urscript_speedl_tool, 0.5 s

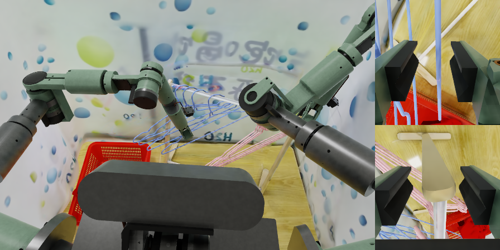R 344 649 532, -21 97 -12, -35 -19 -92, 43. L 0 776 586, 25 95 16, 42 4 -91, 29. Camera 1091, 1 78 62, 100 -1 0

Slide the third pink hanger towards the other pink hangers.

speedl(in_tool([-0.001, 0.001, -0.105, 0.11, 0.00, -0.02]), a=5) # right
rq_move(107) # right
speedl(in_tool([-0.002, 0.002, -0.118, 0.00, 0.00, 0.00]), a=5) # left
rq_move(153) # left
